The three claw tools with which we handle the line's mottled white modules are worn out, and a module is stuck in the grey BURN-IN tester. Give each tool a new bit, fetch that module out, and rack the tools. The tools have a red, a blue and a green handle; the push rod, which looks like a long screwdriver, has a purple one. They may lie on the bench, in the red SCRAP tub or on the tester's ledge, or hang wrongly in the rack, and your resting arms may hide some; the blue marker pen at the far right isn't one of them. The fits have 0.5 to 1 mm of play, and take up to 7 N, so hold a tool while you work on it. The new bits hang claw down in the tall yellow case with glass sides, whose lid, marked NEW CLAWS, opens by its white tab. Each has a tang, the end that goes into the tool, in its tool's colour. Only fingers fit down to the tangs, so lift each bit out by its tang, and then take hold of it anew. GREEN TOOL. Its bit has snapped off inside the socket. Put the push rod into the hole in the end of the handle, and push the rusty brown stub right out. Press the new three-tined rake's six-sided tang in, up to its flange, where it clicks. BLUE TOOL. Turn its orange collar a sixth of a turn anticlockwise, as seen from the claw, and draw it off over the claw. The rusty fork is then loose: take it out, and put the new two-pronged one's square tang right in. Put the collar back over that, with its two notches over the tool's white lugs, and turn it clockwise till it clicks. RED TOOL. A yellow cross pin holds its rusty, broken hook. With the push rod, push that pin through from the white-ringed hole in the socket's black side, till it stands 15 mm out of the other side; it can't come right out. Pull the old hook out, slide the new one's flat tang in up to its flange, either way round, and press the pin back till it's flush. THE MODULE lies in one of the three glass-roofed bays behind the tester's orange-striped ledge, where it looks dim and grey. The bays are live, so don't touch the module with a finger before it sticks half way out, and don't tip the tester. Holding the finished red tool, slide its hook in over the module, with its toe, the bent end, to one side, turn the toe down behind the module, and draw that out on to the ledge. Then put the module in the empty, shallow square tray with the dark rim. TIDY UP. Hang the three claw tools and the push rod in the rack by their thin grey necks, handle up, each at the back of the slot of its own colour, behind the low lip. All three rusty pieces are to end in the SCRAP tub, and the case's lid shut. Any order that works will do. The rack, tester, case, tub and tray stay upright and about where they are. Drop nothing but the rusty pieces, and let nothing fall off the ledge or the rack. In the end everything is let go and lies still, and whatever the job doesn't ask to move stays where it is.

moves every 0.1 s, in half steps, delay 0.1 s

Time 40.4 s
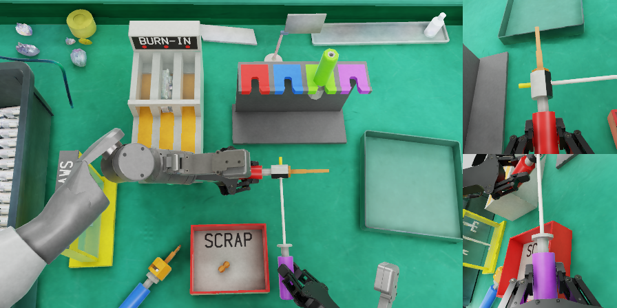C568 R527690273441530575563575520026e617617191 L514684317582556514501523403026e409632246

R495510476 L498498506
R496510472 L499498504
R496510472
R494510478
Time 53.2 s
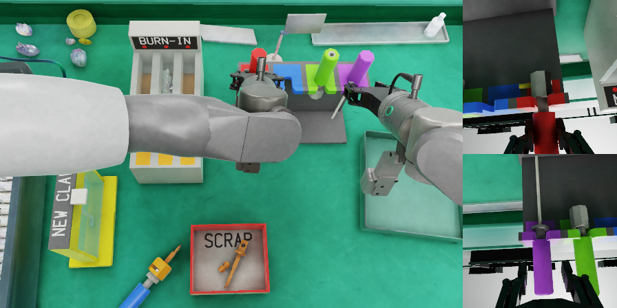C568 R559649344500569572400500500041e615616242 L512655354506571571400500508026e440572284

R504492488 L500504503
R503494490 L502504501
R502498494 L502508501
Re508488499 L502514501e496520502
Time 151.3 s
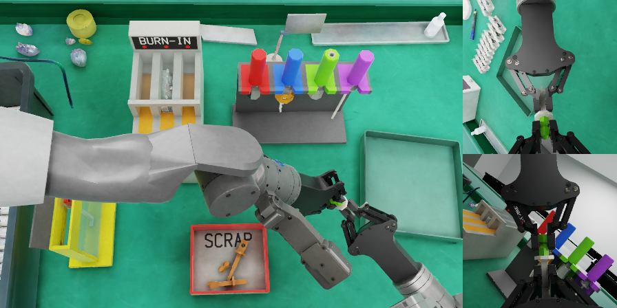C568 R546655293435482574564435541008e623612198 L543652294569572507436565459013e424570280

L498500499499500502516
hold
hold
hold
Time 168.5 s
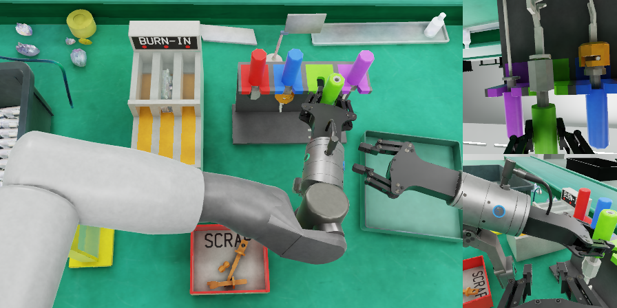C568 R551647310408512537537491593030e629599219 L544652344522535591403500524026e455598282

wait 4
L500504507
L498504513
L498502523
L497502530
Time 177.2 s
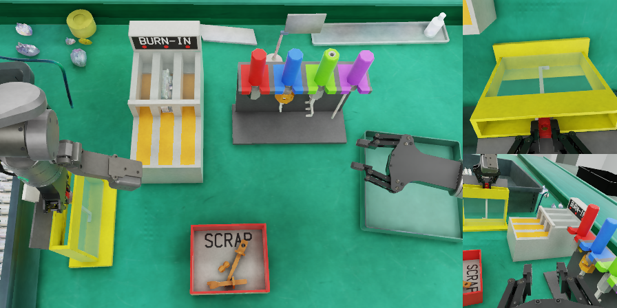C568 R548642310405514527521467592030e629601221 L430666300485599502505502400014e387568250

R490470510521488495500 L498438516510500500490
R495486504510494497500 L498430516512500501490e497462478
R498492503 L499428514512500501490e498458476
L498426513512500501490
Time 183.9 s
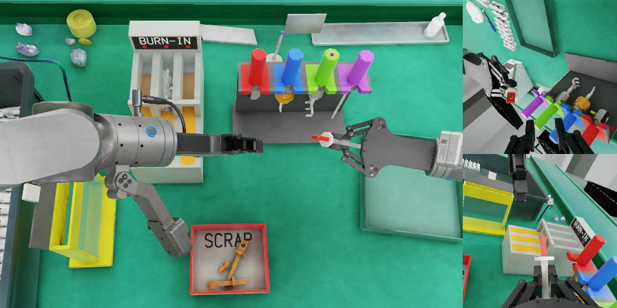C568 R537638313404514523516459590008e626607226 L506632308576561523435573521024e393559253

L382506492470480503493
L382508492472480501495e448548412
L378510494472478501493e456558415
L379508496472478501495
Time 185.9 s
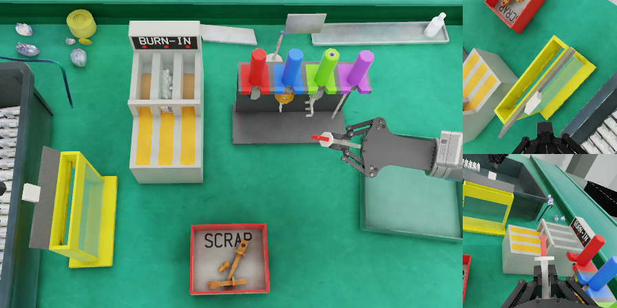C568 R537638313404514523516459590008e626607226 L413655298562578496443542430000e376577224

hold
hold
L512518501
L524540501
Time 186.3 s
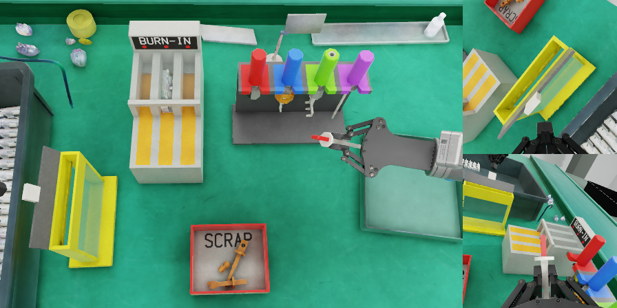C568 R537638313404514523516459590008e626607226 L413655298562578497443542430000e376578224

L534534495
L536518494496502499500
L538494498
L540482500
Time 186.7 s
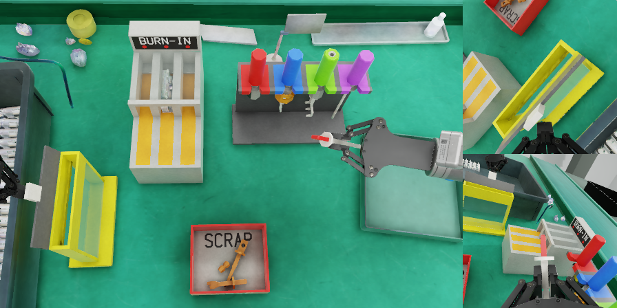C568 R537638313404514523516459590008e626607226 L420660298562578496443542429000e377578226

L545480503
L549484504
L548496503
L548506503
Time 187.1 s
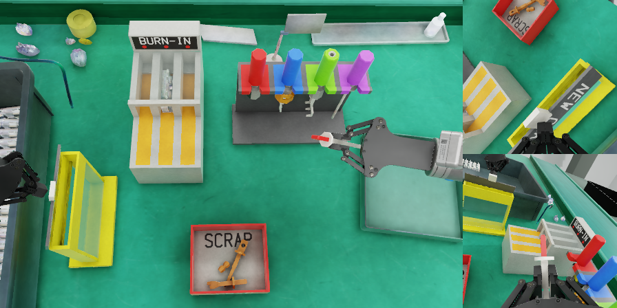C568 R537638313404514523516459590008e626607226 L430657298563578496443542429000e377577227

L542516501
L533520499
L524520498
L514514495
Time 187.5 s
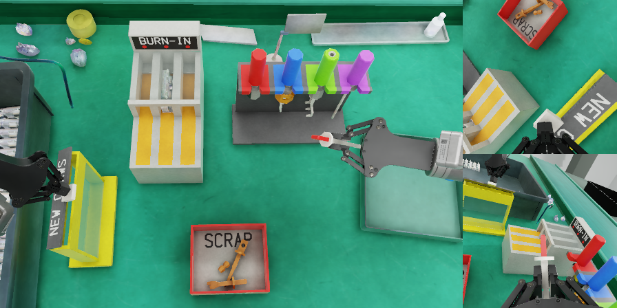C568 R537638313404514523516459590008e626607226 L436660299563578496443543429000e377577229

L511512495
L508514499
L510516497
L507518498
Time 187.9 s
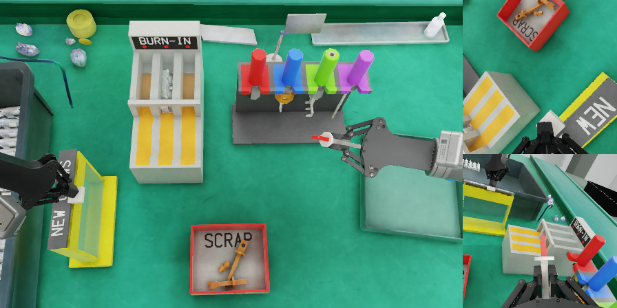C568 R537638313404514523516459590008e626607226 L439662299563578496443542430000e378577230

L507516498
L507516498e500512503
L504512498e500512500
L499512494
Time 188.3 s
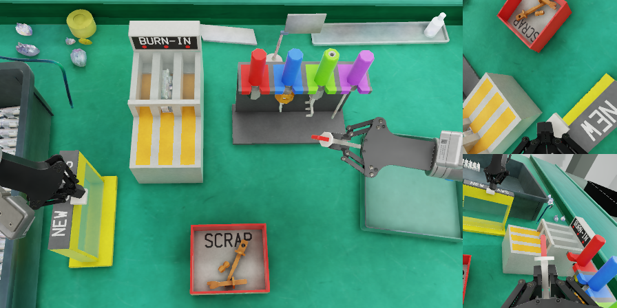C568 R537638313404514523516459590008e626607226 L440664300563577496443543430000e378578231

L495512494
L495512494
L493512492
L493512492
L493512492
L493512492
L493512492
L493512492
L493512492
L493512492
L493512492
L493512492
L495490494
L496468495500502503500
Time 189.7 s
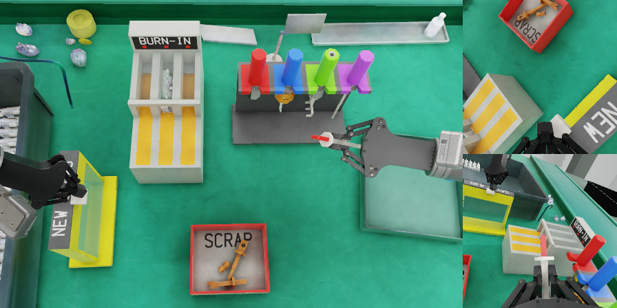C568 R537638313404514523516459590008e626607226 L441664299563577496443543430000e378578231

L531458525526512505514
L561462552550522510508
L581470555557530510511
L586476556559532511505
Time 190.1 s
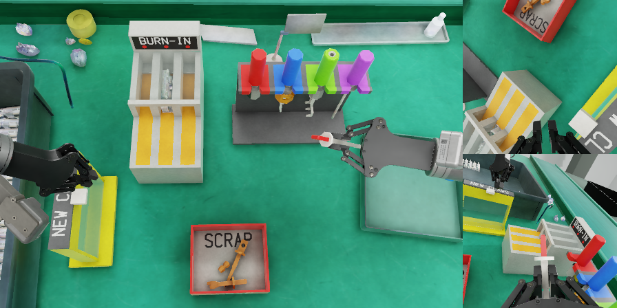C568 R537638313404514523516459590008e626607226 L447658306558581508434553447009e378577230

L585484553559532511511
L587488551557530510508
L585490550557530510512
L585490550559532511508
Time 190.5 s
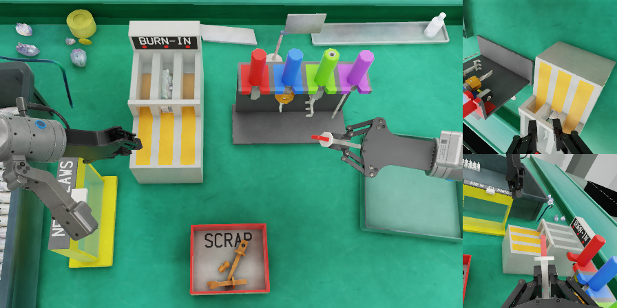C568 R537638313404514523516459590008e626607226 L463654318555577532421561490021e380577237

L584490552558530513512
L585492550556530511508
L585492550557530510512
L584496552557530510508
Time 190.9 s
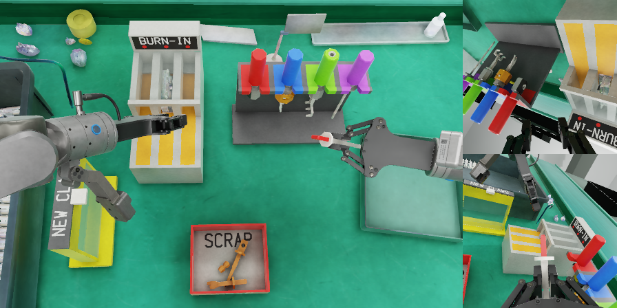C568 R537638313404514523516459590008e626607226 L480651330558564551418547534034e385578248

L582500550556530511506
L581500552556528511500
L574500547550526510500
L565502543544524508500
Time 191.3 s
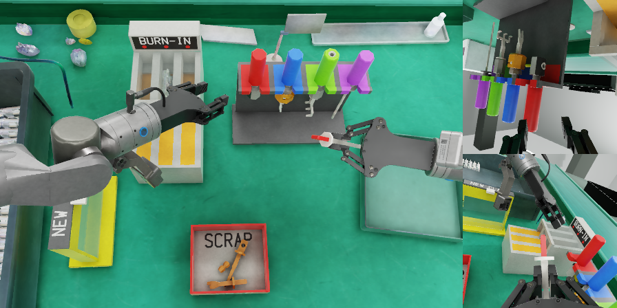C568 R537638313404514523516459590008e626607226 L496649342566544561427517566041e394581261

L545502533531516505500
L529504519518508503500e530506527
L514502508507502500500e517500515
L505500504
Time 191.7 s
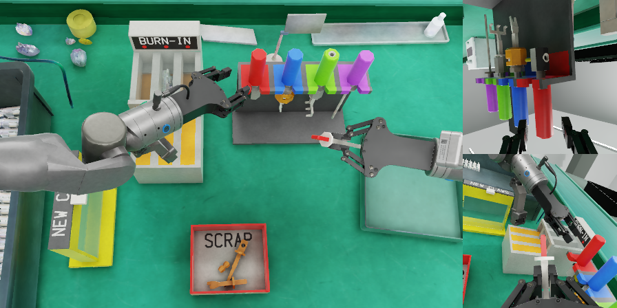C568 R537638313404514523516459590008e626607226 L505650347571535561434500576042e401583268

L502496504
L503496502
L503496502
L504498501
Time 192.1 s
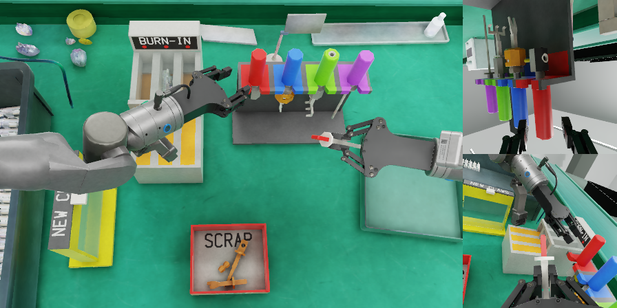C568 R537638313404514523516459590008e626607226 L505649347570535562434500575042e402582268

hold
hold
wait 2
L517510517501502498500
L532518531
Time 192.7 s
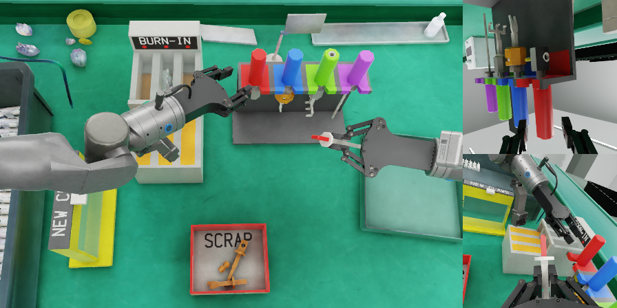C568 R537638313404514523516459590008e626607226 L506650348571534562434500575042e403583269

L528516526
L523512519
L521510518
L521510515
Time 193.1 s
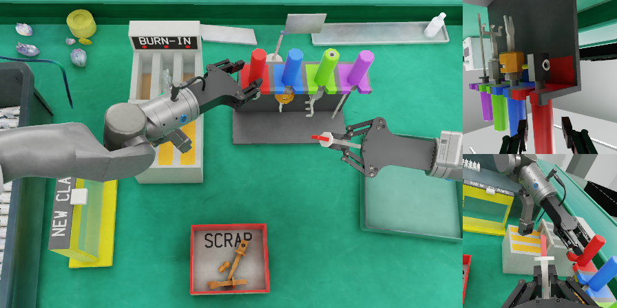C568 R537638313404514523516459590008e626607226 L512653354571534562434500576042e409586273

L518508513
L513508509
L510506507
L508506506
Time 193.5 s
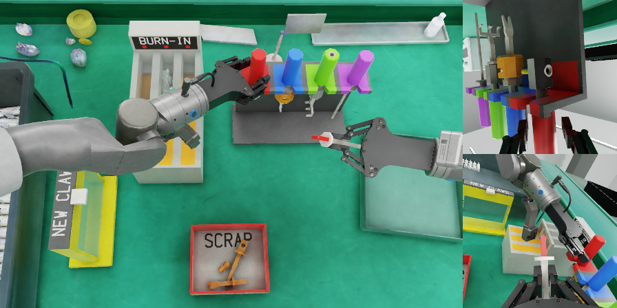C568 R537638313404514523516459590008e626607226 L514654356571534562434500576042e412588275

L505502504500502500460
L503500500500502500460
L500500500499500502472
L500500500499500502475
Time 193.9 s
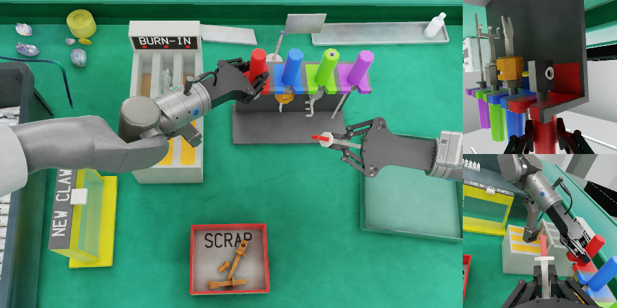C568 R537638313404514523516459590008e626607226 L515654356572534561435500576026e413588275

L500500500500500500475
L500500500500500500475
L500492500
L500484500
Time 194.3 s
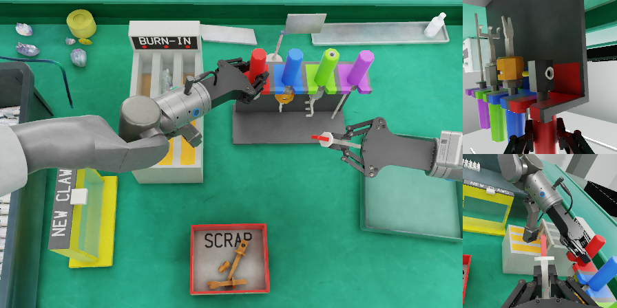C568 R537638313404514523516459590008e626607226 L515654356571534561435500576026e413588275

L499484502
L500490503
L499494502
L499494502
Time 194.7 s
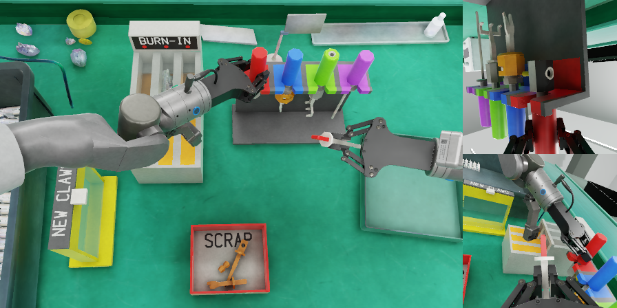C568 R537638313404514523516459590008e626607226 L515653356571535561435500576026e413587275

L499494502
L499494504
L500496503
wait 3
R506504509504504491493 L498500499
R511508515509508482493 L498502496
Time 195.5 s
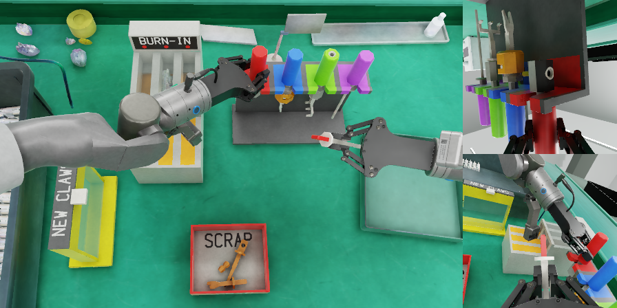C568 R537639314404515524516459590008e626606225 L515652356571534561435500576026e412587275

R522512531514516463493 L499502484
R529518541518522449493 L500502473
R532512544523524445493 L500502466
R531512543523524445493 L500502466
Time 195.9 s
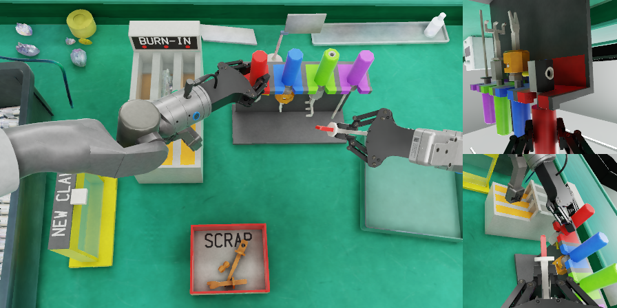C568 R543643321417539539513445582008e629599224 L515652353571534561435500576026e411587274

R526512536520520450493 L501502461
R521508533518518456493 L501504458
R512504521511512471493 L501502448496498495490
R502500511506506485493 L501500441494496488490
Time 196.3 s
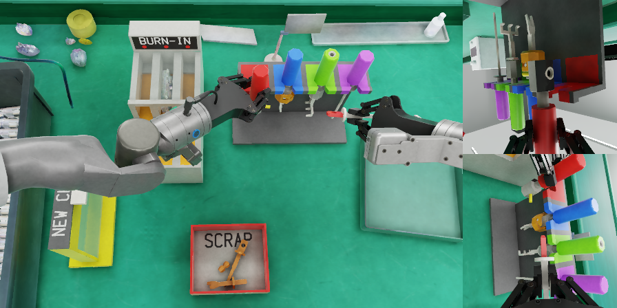C568 R550646329444559558502431572008e630595224 L515652344571533562434502575026e408587272

R499502504503504492493 L505502456482490467490
R496500499 L507504478472482450490
R496500499 L507502488470478446490e500554490
L507502488470480446490e505554489
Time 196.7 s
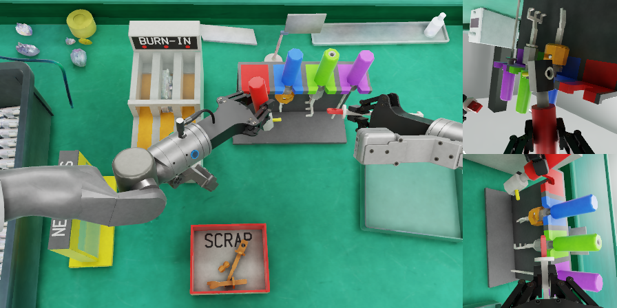C568 R550646330447560560501430571008e630596224 L516650339572521566431535564026e405595269

L509502487472482447490
L508502489470480446490
L509502487470478443490
L511500485470478443490
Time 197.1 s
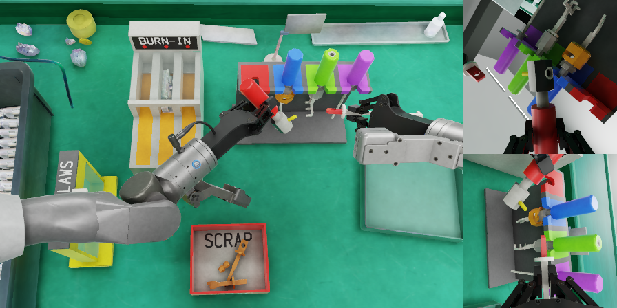C568 R550646330447560560501430571008e630596224 L517649338568508573442568546026e406605266

L511502485470480446490
L509498487471480444490
L509498487470480443490
L509500487470478443490e533568465
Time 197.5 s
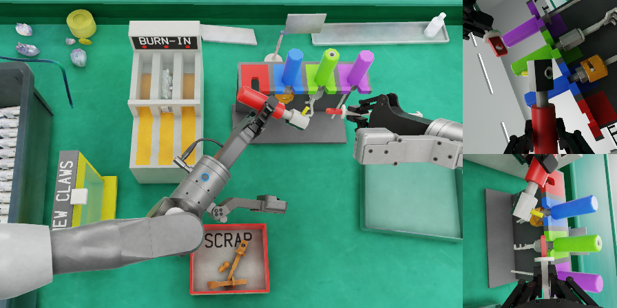C568 R550646330447560560501430571008e630596224 L518648337555499583475595518026e411621259

L509498487473480448490e534560468
L512498487478484456490
L507500490484488471490
L506500492490494480490
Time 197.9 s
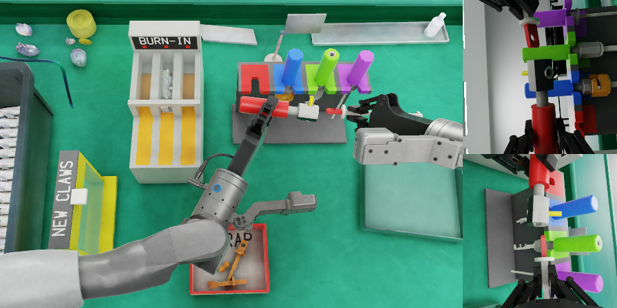C568 R550646330447560560501430571008e630596224 L519648335545497589502600502026e416631254

L504500495495498489490
L504500495
L502502497
L502502497
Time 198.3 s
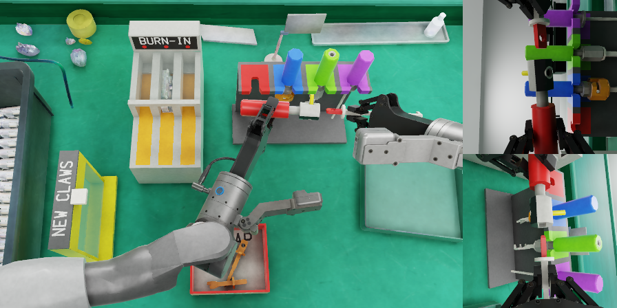C568 R550646330447560560501430571008e630596224 L519648335542497590509600499026e418633252

L502502497
L502500497
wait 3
R491498496
R483496493
R485496494
R487498498
R487500501
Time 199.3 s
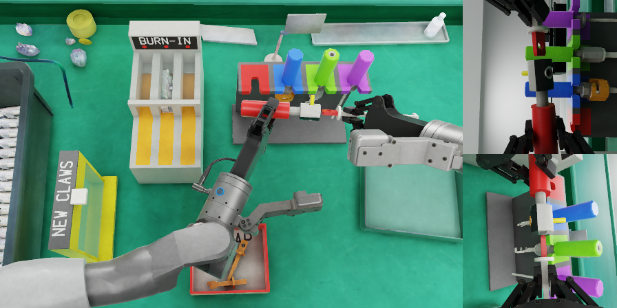C568 R548646329447560560501430571008e629597225 L519648335543497590509600499026e418633252

R486500499
R486500499
R483500500
R483500500
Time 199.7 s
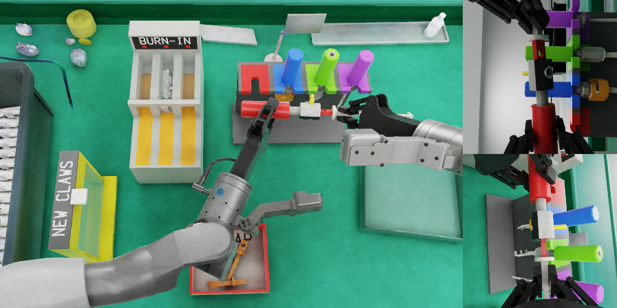C568 R545646330447560560501430571008e629599226 L519648335543497590509600499026e418633252

R491500498
R497500498
hold
hold
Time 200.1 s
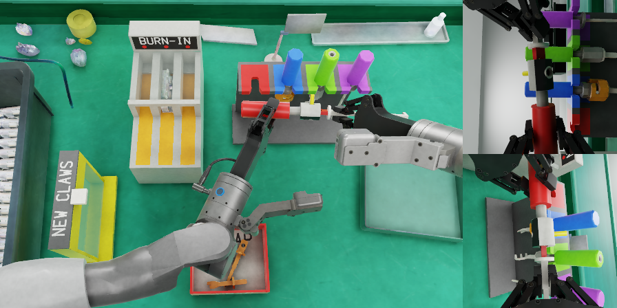C568 R544646330447560560501430571008e628600227 L519648335543497590509600499026e418633252

R493500500498496499493 L501500498
R487500501
R487500501
R492500501
R492500501
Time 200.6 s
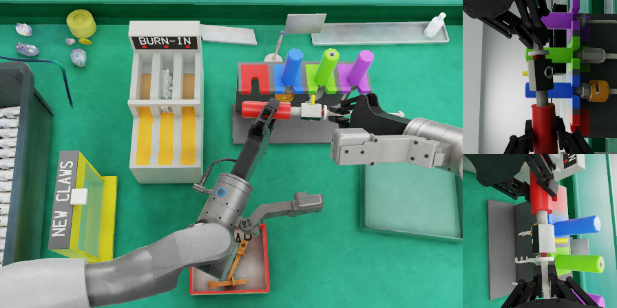C568 R542646330446561558499430572008e627601228 L520648334543497590509600499026e418634252

R490500500 L501500498
R490500500
R496500499 L500500500
R500500500 L499502502
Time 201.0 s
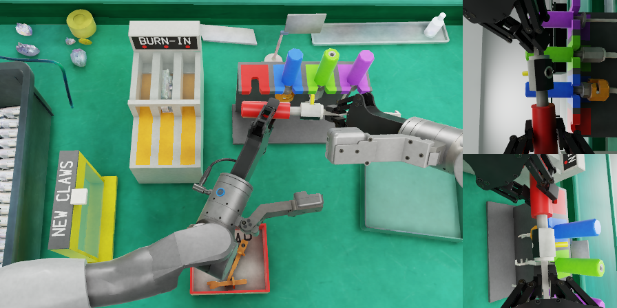C568 R541646330446561559499430572008e627602228 L519648335542497591509600499026e418634252

hold
hold
hold
hold
R500500500500500500540
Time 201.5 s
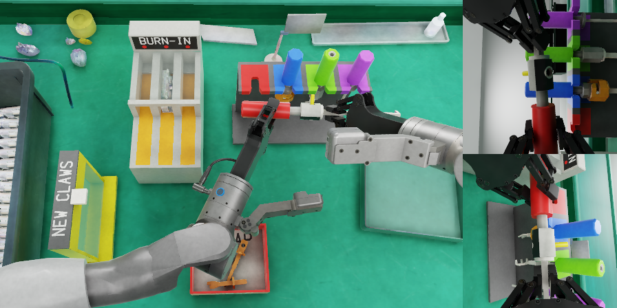C568 R541646330446561559499430572008e627602228 L519648335543497590509600499026e418634252

R500500500500500500540
R500500500500500500540
R500500500500500500522
R500500500500500500509
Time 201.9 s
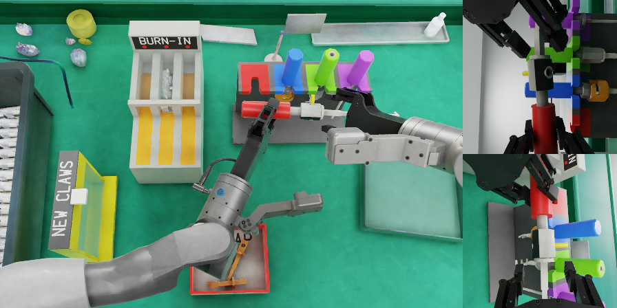C568 R541646330446561558499430572052e627602228 L520648335543497590509600499026e418634252

hold
hold
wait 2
R487496508
R477492515500498503500
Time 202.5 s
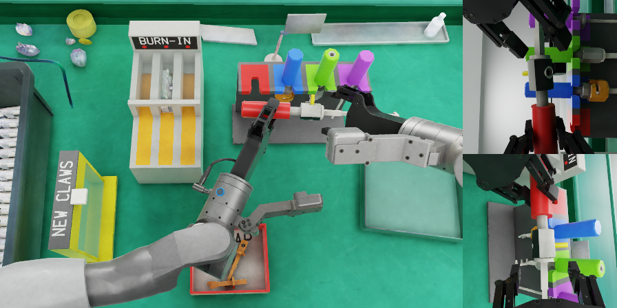C568 R540646330446561558499430572057e627603229 L519648335543497590509600499026e418634252

R483492513
R485498507
R480502503
R479502502
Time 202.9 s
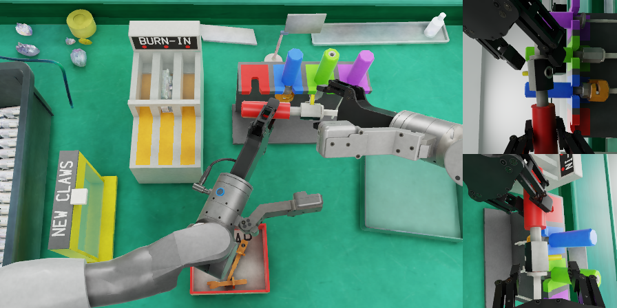C568 R537646332445560558499430572057e625606231 L519648335543497590509600499026e418634252

R482500501
R484500501
R489500502
R494500501500500500485
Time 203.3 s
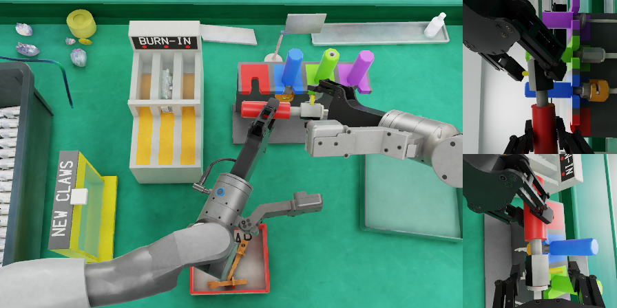C568 R533646332445560558499430572057e623608233 L519648335543497590509600499026e418634252

R498502499500500500485
R500504497500500500477
R499506494500500500484
R502506494501500498474
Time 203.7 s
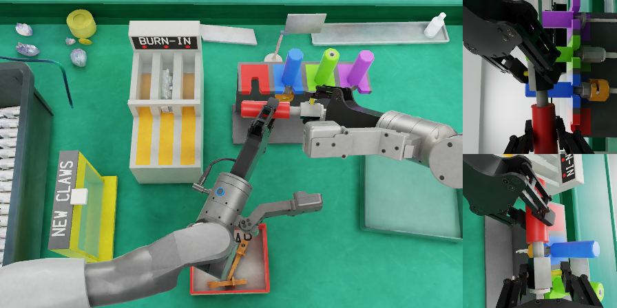C568 R533646332445560558499430572036e623608233 L519648335543497590509600499026e418634252

R502506494501500498480
R501502498500500500475
R501502498500500500475
R501500498500500500475
